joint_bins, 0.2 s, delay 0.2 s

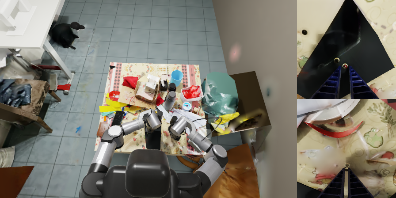R joints -44 -52 48 -100 -63 83 19, 332 -208 13, 0 0 -100, -86 -51 0, 8. L joints -78 10 -70 -55 70 78 -18, 375 -55 17, 0 0 -100, 71 -70 0, 18. Camera 74 -24 1274, 42 1 -91, 3 -100 1

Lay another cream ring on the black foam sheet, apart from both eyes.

124 131 128 122 128 135 137 14 129 139 129 113 129 131 125 45
